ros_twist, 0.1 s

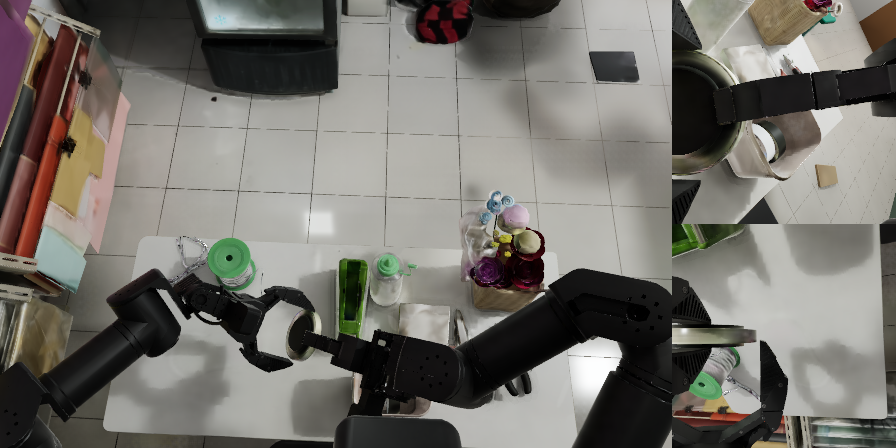R 297 117 223, 33 57 -75, 8 77 63, 22. L 309 133 186, -10 -79 -61, -88 36 -32, 106. Camera 70 51 1262, 41 3 -91, 3 -100 -2

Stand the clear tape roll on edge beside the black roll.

right_twist: {linear: {x: -0.033, y: -0.092, z: 0.018}, angular: {x: -0.27, y: 0.05, z: 0.33}}
right_gripper: {position: 0.008}
left_twist: {linear: {x: 0.009, y: 0.081, z: 0.067}, angular: {x: 0.00, y: 0.00, z: 0.00}}
left_gripper: {position: 0.108}
